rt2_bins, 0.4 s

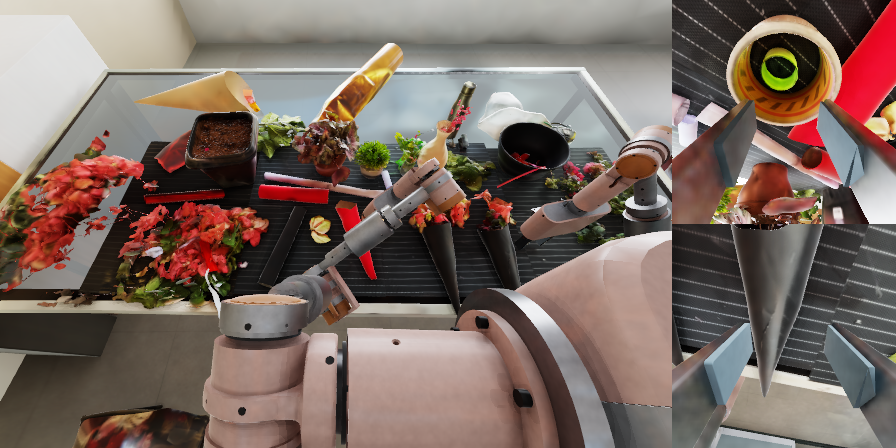R 324 -173 125, -1 0 -100, 23 -97 0, 51. L 438 216 82, 26 21 -94, -64 77 0, 42. Camera 8 320 757, 50 2 -87, 2 -100 -1

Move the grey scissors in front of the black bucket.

0 128 128 128 128 128 128 92 128 130 139 128 128 128 3
